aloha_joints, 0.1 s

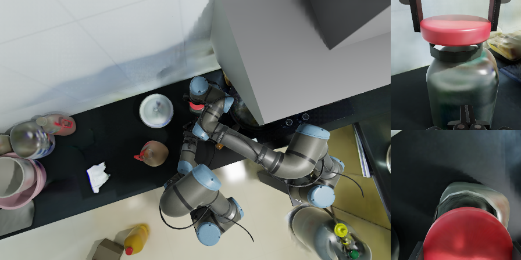R joints -46 -134 -53 -83 92 74, 658 147 159, 0 0 -100, -50 -86 0, 84. L joints -69 -127 -138 51 45 26, 584 177 92, 80 -47 -37, -50 -86 0, 0. Camera 415 233 1330, 9 -3 -100, -30 -95 0
[-1.204, -2.219, -2.408, 0.892, 0.787, 0.447, 0.00, -0.811, -2.335, -0.928, -1.440, 1.597, 1.284, 0.96]

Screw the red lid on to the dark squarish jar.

[-1.207, -2.220, -2.402, 0.889, 0.789, 0.445, 0.00, -0.818, -2.341, -0.922, -1.439, 1.598, 1.276, 0.50]
